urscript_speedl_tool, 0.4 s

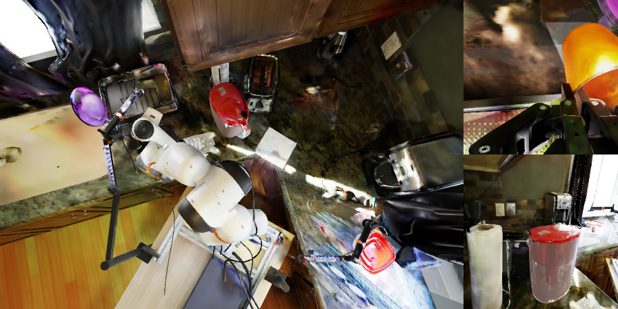R -381 1252 381, -24 93 29, -93 -14 -33, 6. Camera 1354, 1 98 20, 100 -1 0

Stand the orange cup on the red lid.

speedl(in_tool([0.008, -0.096, -0.070, 0.03, 0.04, 0.05]), a=5)
rq_move(254)
